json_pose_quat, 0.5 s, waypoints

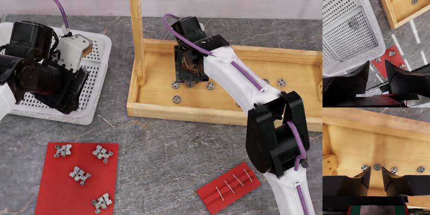R 510 -65 27, 48 5 -88, 10 -99 0, 36. L 352 228 172, 44 -21 -87, -49 -87 -3, 49. Camera -23 -3 841, 47 2 -88, 3 -100 0
{"right": {"position": [0.510, -0.065, 0.027], "rotation": [0.014, -0.967, -0.050, -0.249], "gripper": 0.036}, "left": {"position": [0.352, 0.228, 0.172], "rotation": [0.047, 0.936, -0.248, 0.247], "gripper": 0.049}}

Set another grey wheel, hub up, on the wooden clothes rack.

{"right": {"position": [0.510, -0.067, 0.025], "rotation": [0.010, -0.968, -0.053, -0.244], "gripper": 0.037}, "left": {"position": [0.282, 0.196, 0.172], "rotation": [0.078, 0.914, -0.319, 0.238]}}
